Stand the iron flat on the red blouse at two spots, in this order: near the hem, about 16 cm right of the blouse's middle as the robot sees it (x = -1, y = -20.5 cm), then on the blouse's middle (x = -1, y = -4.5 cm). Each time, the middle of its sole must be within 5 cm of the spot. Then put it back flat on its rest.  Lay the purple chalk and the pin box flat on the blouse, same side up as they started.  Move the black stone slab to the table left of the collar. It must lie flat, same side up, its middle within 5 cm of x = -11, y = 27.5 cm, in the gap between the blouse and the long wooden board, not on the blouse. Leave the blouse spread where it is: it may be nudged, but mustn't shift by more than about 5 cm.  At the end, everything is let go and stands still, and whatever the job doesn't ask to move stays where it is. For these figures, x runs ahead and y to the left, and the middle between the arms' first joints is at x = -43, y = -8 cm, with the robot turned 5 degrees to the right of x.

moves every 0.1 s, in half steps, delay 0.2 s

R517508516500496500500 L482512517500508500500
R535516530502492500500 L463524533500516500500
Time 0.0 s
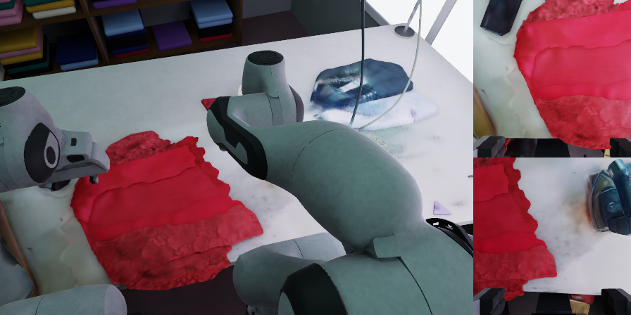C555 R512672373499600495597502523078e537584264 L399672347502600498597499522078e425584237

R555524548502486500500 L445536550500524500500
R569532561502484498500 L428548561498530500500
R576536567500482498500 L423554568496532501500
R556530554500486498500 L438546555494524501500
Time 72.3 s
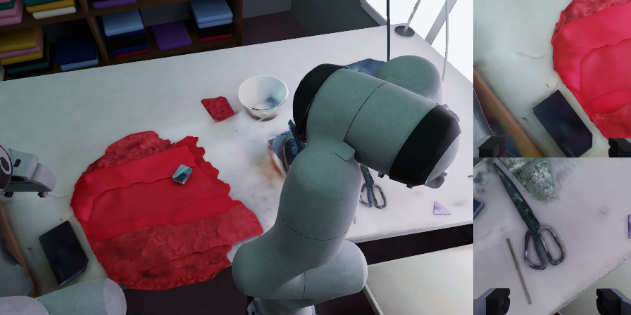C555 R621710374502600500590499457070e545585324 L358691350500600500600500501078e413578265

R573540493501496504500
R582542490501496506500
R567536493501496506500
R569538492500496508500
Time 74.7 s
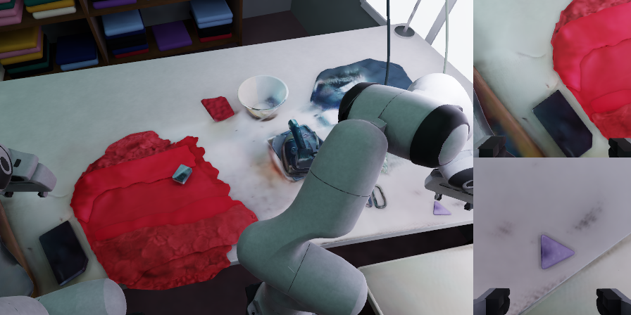C555 R666727364503600497590495457070e570609344 L358691350500600500600500501078e413578265

R494508509507496507500
R494508507507496507500
R495508505507498507500
R500504502505498505500
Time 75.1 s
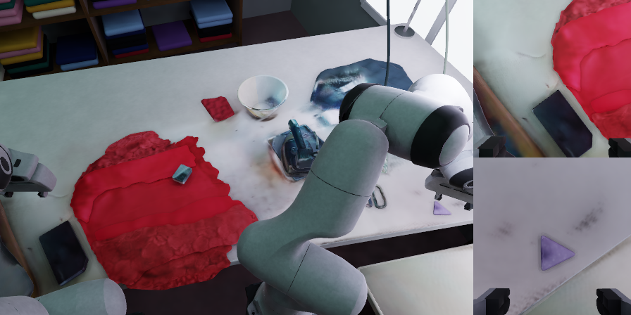C555 R666727365502600498591497458070e571609344 L358691350500600500600500501078e413578265

hold
hold
hold
hold
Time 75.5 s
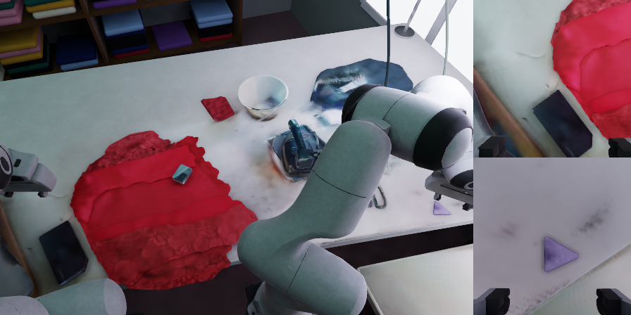C555 R666728365500600500591500459070e572609344 L358691350500600500600500501078e413578265

hold
hold
hold
hold
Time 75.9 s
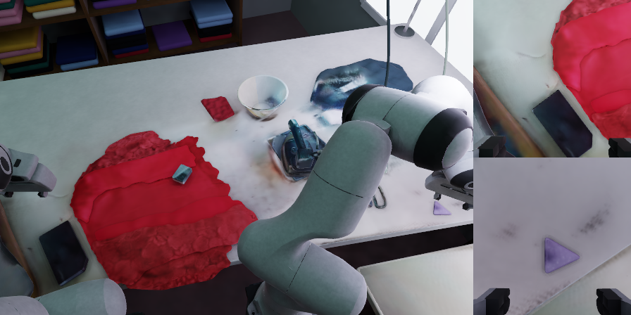C555 R666728366500600500591500459070e572610344 L358691350500600500600500501078e413578265

R511524506500502500505
R522548513500502500505
R522548513
R528558512
R528558512
R528552512
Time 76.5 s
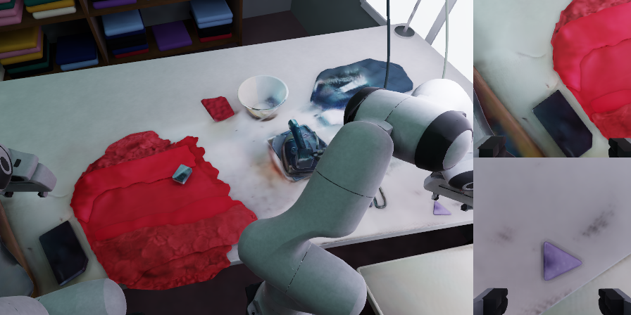C555 R667733367498600500591501458074e574614345 L358691350500600500600500501078e413578265

R524548511
R521542508
R517536506
R516530503499498494500
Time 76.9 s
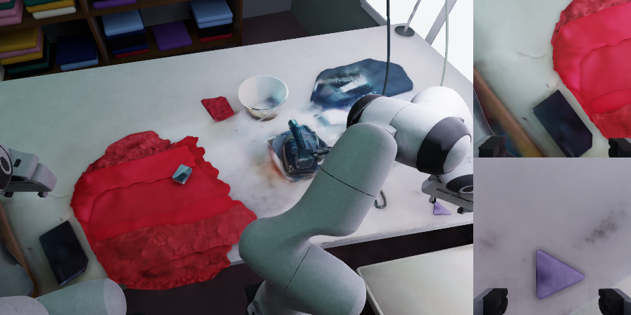C555 R669740368497600500591502458074e578619347 L358691350500600500600500501078e413578265

R514522503499498494500
R512518502501498494500
R512516502
R510514502
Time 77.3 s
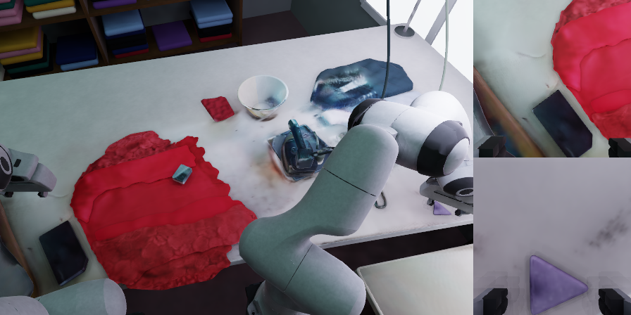C555 R670744369498600499591502459074e579622348 L358691350500600500600500501078e413578265

R510514500
R510512500
R510512502
R510508502
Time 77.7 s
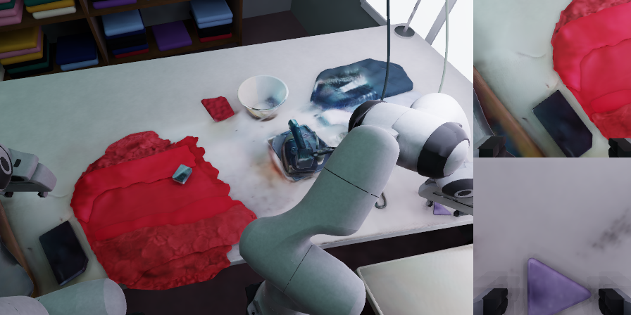C555 R670746369497600500591502459074e580623348 L358691350500600500600500501078e413578265

R510506502
R510504502
R510502502
R508502502
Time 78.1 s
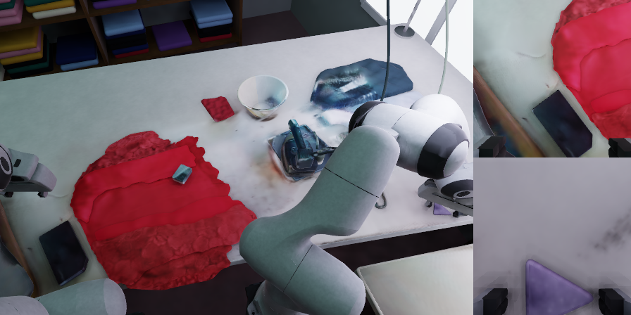C555 R670747369498600500591502459074e580624348 L358691350500600500600500501078e413578265

R504502499
hold
hold
hold
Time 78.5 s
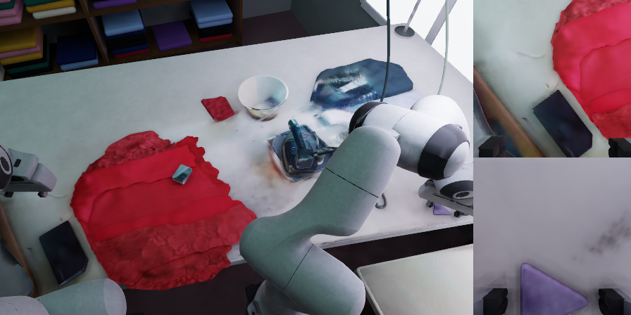C555 R671747369500600500591500459074e581625348 L358691350500600500600500501078e413578265

hold
hold
R500498500500500500469
R500498500500500500469
R500498500500500500482
